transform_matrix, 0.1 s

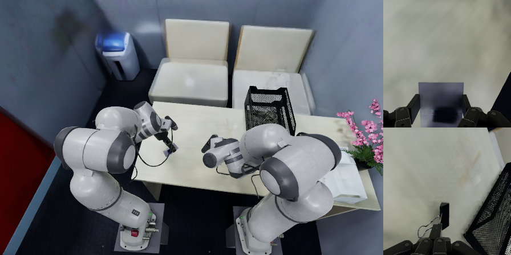R 381 -176 81, 55 -35 -76, 54 -55 64, 2. L 376 151 93, -21 -40 -89, -76 -51 40, 64. Camera -145 -3 1163, 53 4 -85, 4 -100 -2
right matrix: 0.637 0.544 0.546 0.381 0.763 -0.546 -0.346 -0.176 0.110 0.637 -0.763 0.081; gripper: 0.002
left matrix: 0.617 -0.760 -0.205 0.376 -0.762 -0.511 -0.399 0.151 0.198 0.402 -0.894 0.093; gripper: 0.064

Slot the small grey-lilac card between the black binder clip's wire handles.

right matrix: 0.704 0.542 0.459 0.389 0.694 -0.661 -0.284 -0.163 0.149 0.519 -0.842 0.096; gripper: 0.000
left matrix: 0.698 -0.684 -0.211 0.386 -0.683 -0.548 -0.482 0.145 0.214 0.481 -0.850 0.104; gripper: 0.024
